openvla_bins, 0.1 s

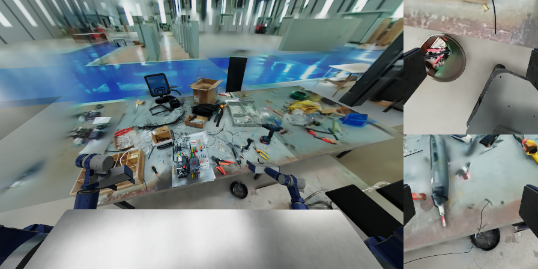R 390 209 847, -1 -3 100, 100 5 1, 86. L -442 288 647, -6 63 77, 93 -26 27, 86. Base. Camera 877, 0 -71 -70

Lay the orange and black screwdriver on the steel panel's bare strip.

128 128 128 128 128 128 255 128 128 128 128 128 128 255 132 127 127
